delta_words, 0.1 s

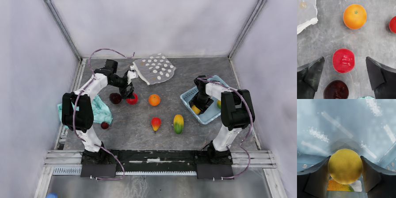R 276 924 452, 10 99 7, 70 -2 -71, 56. L -118 811 528, 75 65 13, 19 -1 -98, 89. Camera 950, -2 87 50, 100 3 0

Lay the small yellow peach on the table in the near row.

R right 3 up 34 away 3 tipaway 0 close 6 L right 9 up 3 near 7 ccw 1 tipright 3 open 1
